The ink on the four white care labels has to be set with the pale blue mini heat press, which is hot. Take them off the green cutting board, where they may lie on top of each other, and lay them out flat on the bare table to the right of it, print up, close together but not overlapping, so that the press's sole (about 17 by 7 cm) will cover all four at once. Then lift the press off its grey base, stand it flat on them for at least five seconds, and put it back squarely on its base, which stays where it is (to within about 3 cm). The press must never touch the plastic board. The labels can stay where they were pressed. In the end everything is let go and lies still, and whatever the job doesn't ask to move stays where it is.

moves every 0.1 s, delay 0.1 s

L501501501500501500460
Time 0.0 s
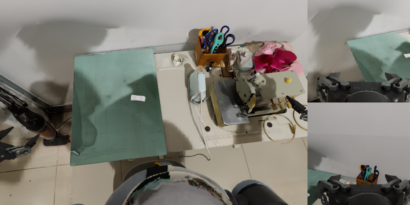C570 R610628311453523585588504547103e616648171 L386669285520559578597502474103e406637147

L503501502500501500460
L510506507498505502460e489476502
L517510511497508503461e481467505
L530517517495514505473
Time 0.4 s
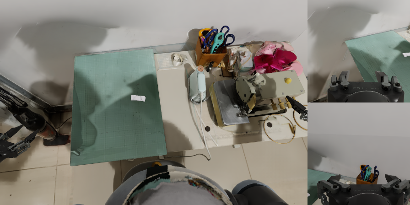C570 R610628311453523585588504547103e616648171 L389671288523561576595504468051e401632149

L538520523495518507485
L548524529494522509500
L552526531493523510500e452474549
L555527531493523510500e452474560
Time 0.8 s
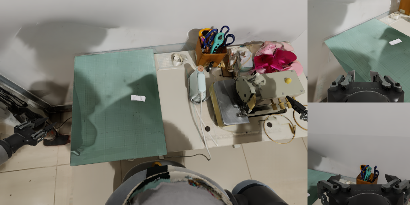C570 R610628311453523585588504547103e616648171 L407680299534570562581512442036e386624165

L555528531493524511500
L555527531493523512500
L553526532493522513500
L552527531493522514500
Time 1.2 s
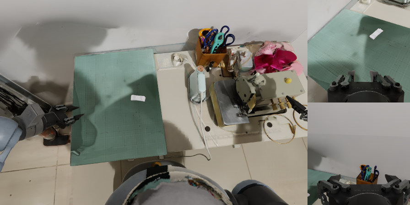C570 R610628311453523585588504547103e616648171 L429691311538582542554517418036e372618197

L552526532493521514500
L552526532492520514500
L551526532492520515500
L549523534492520516500
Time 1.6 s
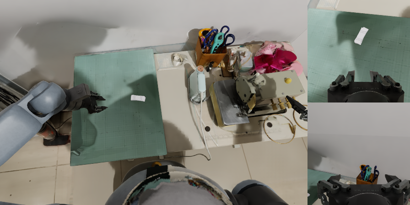C570 R610628311453523585588504547103e616648171 L452702322530593522523515404036e374612240

L545521535492518517500
L541519533492515516500e568463594
L536518530493513515500
L526513526495510511500
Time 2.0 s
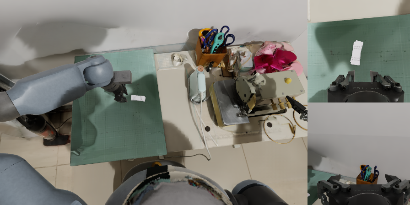C570 R610628311453523585588504547103e616648171 L471710333511599505495506400036e396599277

L520510520496507508500e553485536
L509507512497503505500e537483521
L504501509500502503500
L498499506
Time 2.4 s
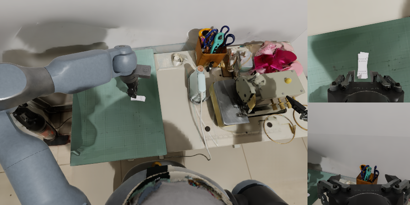C570 R610628311453523585588504547103e616648171 L476713338504600501488501401036e413594289

Le505495501
Le504496501
hold
hold
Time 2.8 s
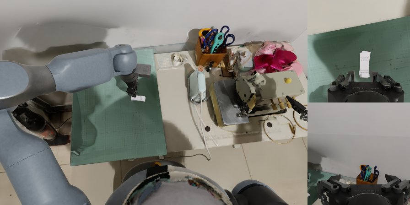C570 R610628311453523585588504547103e616648171 L476713339504600501488502401036e414593290

hold
hold
L502503499
L502506498
L504512496e511495505
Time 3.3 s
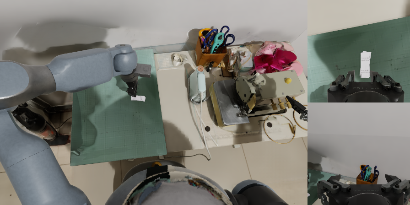C570 R610628311453523585588504547103e616648171 L477714339504600502488502401036e415592290

L505517494e515495506
L502511496
L501505496
L502503497
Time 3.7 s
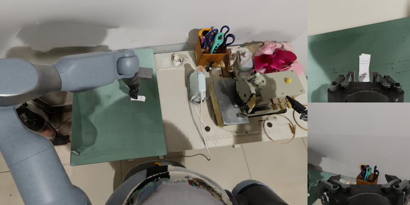C570 R610628311453523585588504547103e616648171 L478718338504600502488502401036e418591291

L502502497e507494502
L501502498e507494501
hold
hold
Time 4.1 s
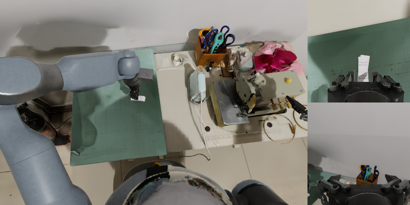C570 R610628311453523585588504547103e616648171 L478718337504600501488502401036e420590292

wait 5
Le512488501
Le512488501
L498498501
hold
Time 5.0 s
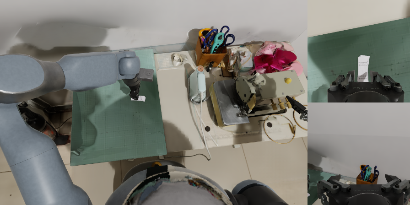C570 R610628311453523585588504547103e616648171 L478718337503600502488502401036e422588292

hold
hold
hold
hold
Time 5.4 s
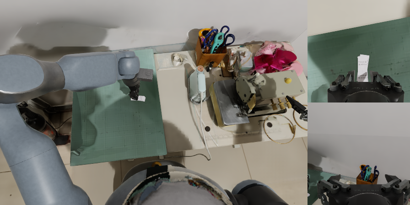C570 R610628311453523585588504547103e616648171 L478718337504600501488502401036e422587292

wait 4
L500501500
hold
L500501499e509493501
Le509493501
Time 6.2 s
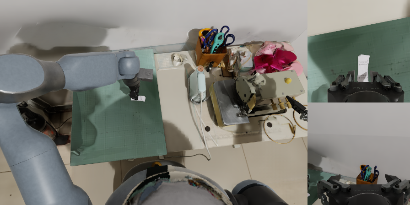C570 R610628311453523585588504547103e616648171 L479719336504600501488501401036e423587292

hold
hold
hold
hold
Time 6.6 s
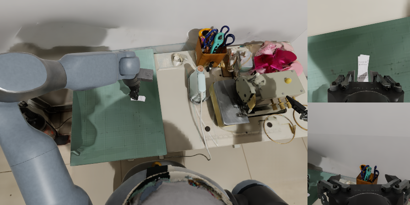C570 R610628311453523585588504547103e616648171 L479718337504600501488502401036e424585292

hold
hold
hold
hold
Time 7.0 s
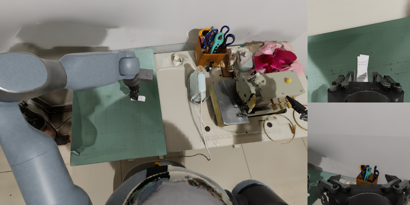C570 R610628311453523585588504547103e616648171 L478719337504600501488502401036e425585292

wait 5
Le507495501
Le507495501
hold
hold
hold
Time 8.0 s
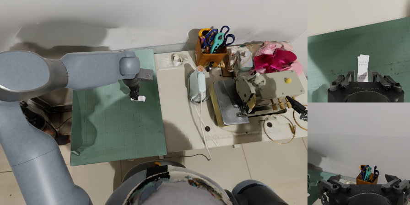C570 R610628311453523585588504547103e616648171 L479718337504600501488502401036e426584292

hold
L501502499499499500481
L501503499499500500481
L501504500500500500486
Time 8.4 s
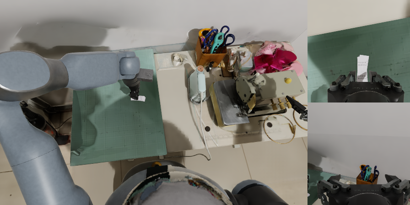C570 R610628311453523585588504547103e616648171 L479719336504600501488501401020e426584292

L500505500
L500505500
L500504500
L499503500e506498501
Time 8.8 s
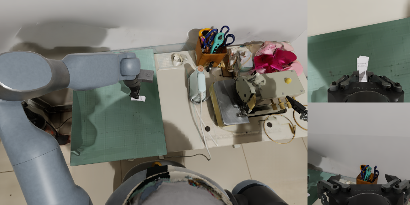C570 R610628311453523585588504547103e616648171 L479720336504600501488501401017e427585293

L499503501e506497501
L499501501
hold
hold
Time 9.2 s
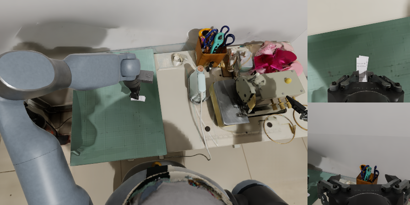C570 R610628311453523585588504547103e616648171 L479721336504600501488501401017e428585293

hold
L500500501
L500501501
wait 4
L500502500
L500503500
L500502499
L500502499
L500502499
L500502499
L500502499
L500502499
L500502498
L500502498
L500499499
L500496500
L501496501500500500510
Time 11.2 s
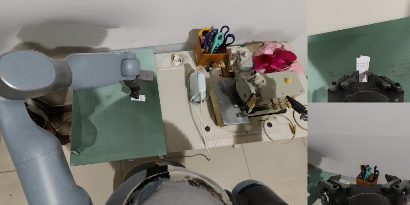C570 R610628311453523585588504547103e616648171 L479721337504600501488501401017e428585293

L502496502500500500510
L504498502500500500508
L505499503
L503501502
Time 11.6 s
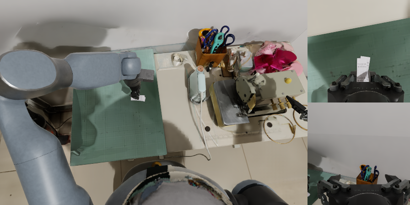C570 R610628311453523585588504547103e616648171 L480721337504600501488501401026e429584293

L502503501
L501503500
L501503500
L500503500
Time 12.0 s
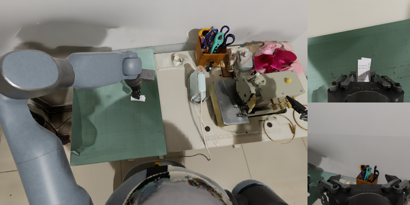C570 R610628311453523585588504547103e616648171 L480722338504600501488501401026e429585294

L500502500
hold
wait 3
L500501500499500500500
hold
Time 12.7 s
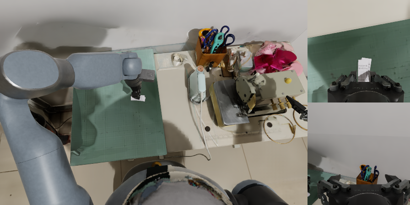C570 R610628311453523585588504547103e616648171 L480722338504600500489501401027e429585294

L500501500499500500494
L500501499499500500494
hold
hold
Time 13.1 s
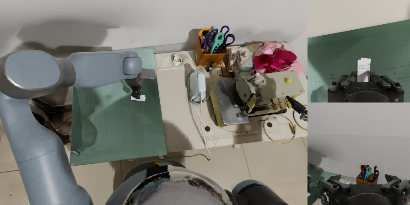C570 R610628311453523585588504547103e616648171 L480722338504600500489500401023e430586294

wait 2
L500495500
L500490500
L500481500
L500475500
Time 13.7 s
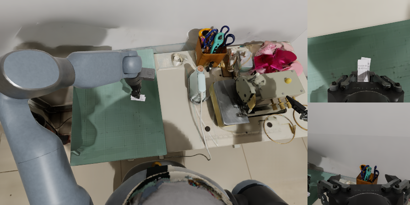C570 R610628311453523585588504547103e616648171 L480719338503600499488500401023e430584293

L501483500
L501493500
L500498498
L500498499
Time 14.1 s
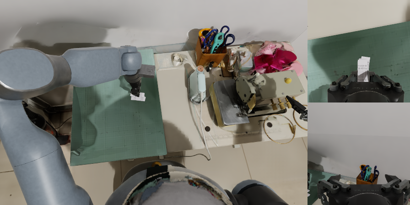C570 R610628311453523585588504547103e616648171 L480715338504600499488500401023e429581292

hold
hold
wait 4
L505500497500503500500
L509500494501507500500
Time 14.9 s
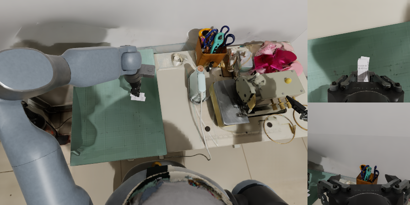C570 R610628311453523585588504547103e616648171 L480715337504600499488500401023e430580292

L526500482503520500500
L541500471504530499500
L553501461503537498500e514500504
L554501459504540498500e511506506
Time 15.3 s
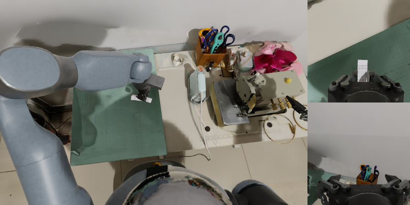C570 R610628311453523585588504547103e616648171 L494714329505600504451506413023e436578292

L559502456503541497500
L558502454502542496500
L555501458502541496500e515515510
L554501460502540496500e511524513
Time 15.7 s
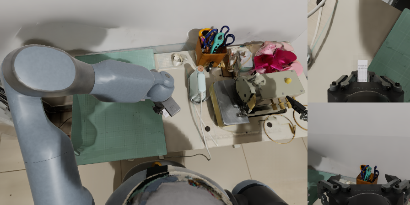C570 R610628311453523585588504547103e616648171 L516714313512599504411512457023e443581295

L546510465500531495500
L535516472500524497500
L517521486500513499500e502535512
L508522494499504499500e494537510
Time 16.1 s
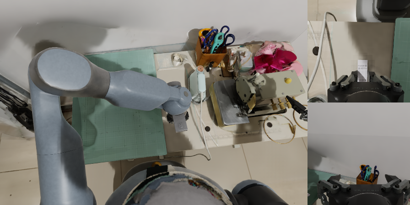C570 R610628311453523585588504547103e616648171 L530719302517599499402517491023e447590299

L501515499
L502507500
L501502501e492515502
Le492514502
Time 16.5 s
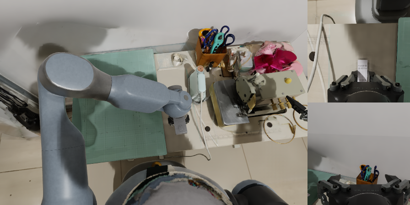C570 R610628311453523585588504547103e616648171 L530723302517599499402517491023e445597301

L502501499
hold
hold
hold
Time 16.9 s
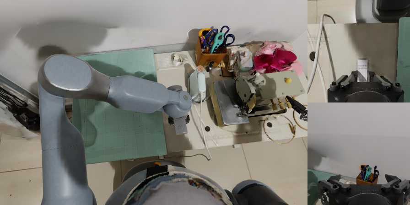C570 R610628311453523585588504547103e616648171 L531723302517598498402517491023e444600301

hold
L500501500500500500506
L500500500500500500506
L500500500500500500505
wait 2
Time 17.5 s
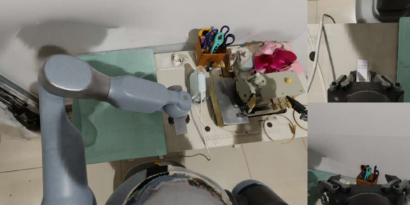C570 R610628311453523585588504547103e616648171 L531723302517598498402517491028e444600301

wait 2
L500495501
L500491501
L498481502500499500500e484507498
L495475502500498500500e478508497
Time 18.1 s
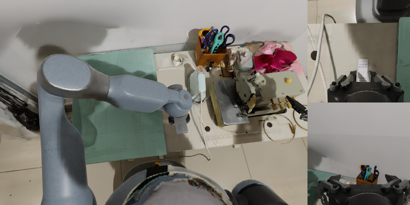C570 R610628311453523585588504547103e616648171 L530720303516599499402516490028e441600301

L481483511499487501500
L466493520499478502500
L449498531499470504500e458507488
L441499534498466504500e456509485
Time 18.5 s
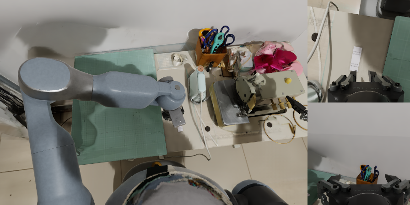C570 R610628311453523585588504547103e616648171 L517715311513599503408513462028e429602298

L440500535497464503500
L438500538497464503500
L438502539496463503500
L438503539496463503500
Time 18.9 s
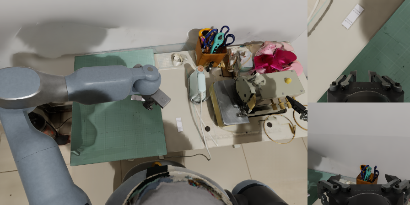C570 R610628311453523585588504547103e616648171 L493715326507600503439506421028e414605292

L445507535496468502500
L452511530497472501500
L471509517498483501500e496499497
L487505508499493501500e502492500
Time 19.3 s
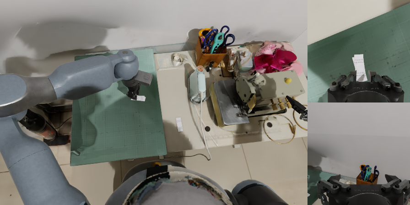C570 R610628311453523585588504547103e616648171 L475719337504600500474501404028e407607289

L497500504
L499499503
hold
hold
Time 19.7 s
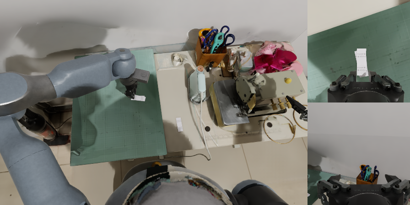C570 R610628311453523585588504547103e616648171 L474719338503600500475501403028e408606289

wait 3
L500503501500499500500
L501506502499498500500
L500507501
L500507500e507495504
L500506499e507492503
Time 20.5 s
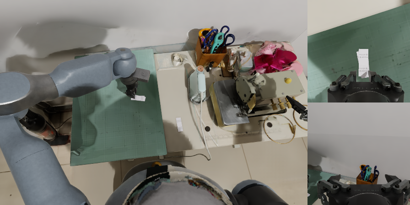C570 R610628311453523585588504547103e616648171 L475721338504600499476500403028e409606290

L498504501
L499504501
L500504500
L500503499e504495502
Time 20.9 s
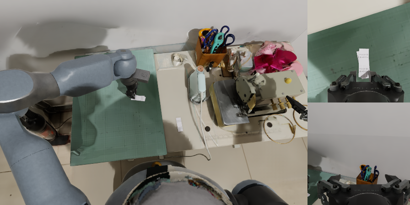C570 R610628311453523585588504547103e616648171 L475722338503600500476500403028e411604291

L500502499e504494501
L499501500
L499501499
hold
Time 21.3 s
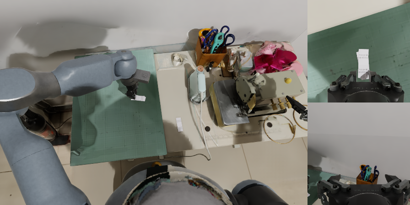C570 R610628311453523585588504547103e616648171 L475722338503600499476500403028e412603291

L499500500500500500493
L499500500500500500493
L499500500500500500495
hold
hold
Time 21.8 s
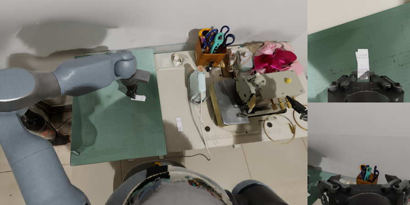C570 R610628311453523585588504547103e616648171 L475723338504600499476500403023e412603291

hold
L500495500
L500489500
L501481500
L502476499e504477497
L502483500e505481498
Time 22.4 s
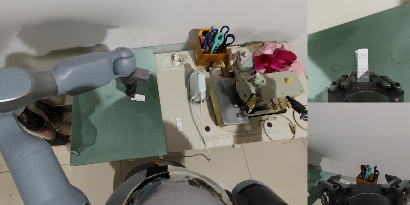C570 R610628311453523585588504547103e616648171 L474716338504600499477500403023e411600290

L501494501
L502501498
L503500499
L503500499
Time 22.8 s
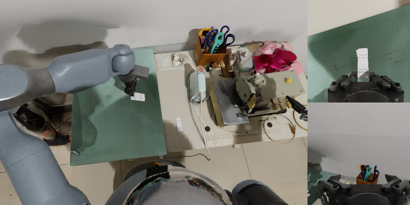C570 R610628311453523585588504547103e616648171 L474715338503600500477500403023e412596290

L502500499
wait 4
L507500496500505500500
L513500492501510500500
L533500479503524499500
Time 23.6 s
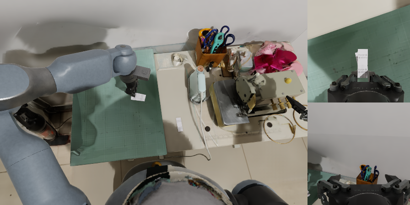C570 R610628311453523585588504547103e616648171 L477715336504600499470500405023e415595291

L549499469505536498500
L561499459504542497500e526487510
L562498458504544496500e528491511
L561499460504544495500
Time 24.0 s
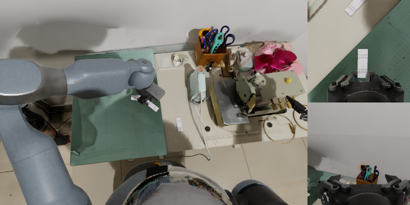C570 R610628311453523585588504547103e616648171 L499715323509600503423509437023e423593294

L561500459503544495500
L551507466502537496500
L542513472502530496500e519525513
L522519485501516498500e504534510
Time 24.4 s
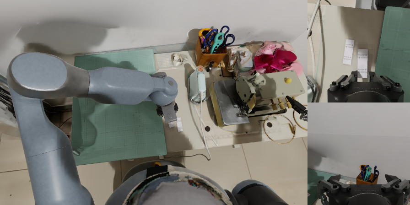C570 R610628311453523585588504547103e616648171 L520718310516599500402516488023e434594298

L510521493499505499500
L501514501
L499507503e493517501
L499502503e492514500
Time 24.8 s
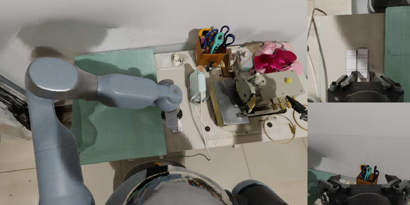C570 R610628311453523585588504547103e616648171 L523723307517599498402517493023e435603300

hold
L499500503
L499500503
L499500503
L499500502
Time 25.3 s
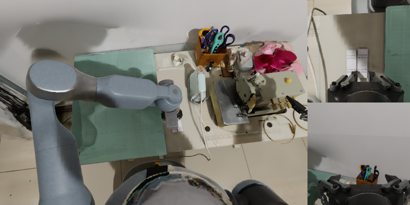C570 R610628311453523585588504547103e616648171 L523724307517598498402517492023e434605300

hold
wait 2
L500500500500500500506
L500500500500500500506
hold
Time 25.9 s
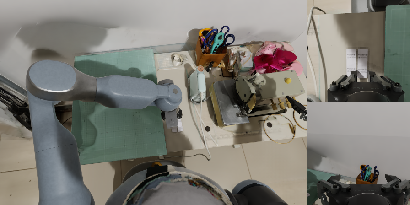C570 R610628311453523585588504547103e616648171 L523723308517598498402517492027e434606300

hold
hold
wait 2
L499495500
L499491500
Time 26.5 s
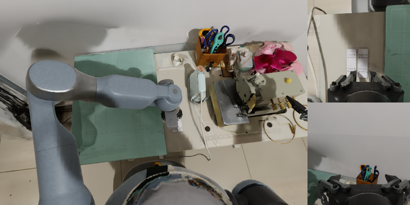C570 R610628311453523585588504547103e616648171 L523723308517599498402517492028e433605300

L499481501500498500500e489500497
L498474501500497500500e486500496
L488482509500485500500
L476492516499475502500
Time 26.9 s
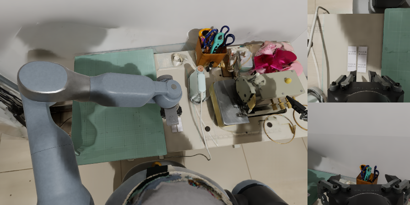C570 R610628311453523585588504547103e616648171 L520716310517599500403516481028e428605298

L463498524498466504500
L458498529498460504500
L456499533498457503500e473510489
L456500532497457503500e476511489
